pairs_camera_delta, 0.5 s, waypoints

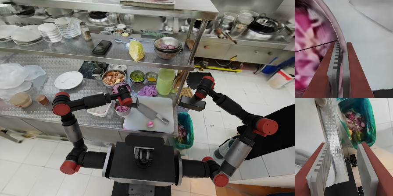R 273 68 840, 8 30 95, 95 27 -17, 23. L -131 69 914, 1 40 92, 99 14 -7, 3. Camera 920, 3 -62 -79

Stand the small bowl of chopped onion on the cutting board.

R: position x=+2 y=+0 z=+2 rotation rx=-0.2 ry=+0.2 rz=+0.3 grip=-1 | L: position x=+43 y=-5 z=-41 rotation rx=+0.2 ry=-0.1 rz=+0.1 grip=-3
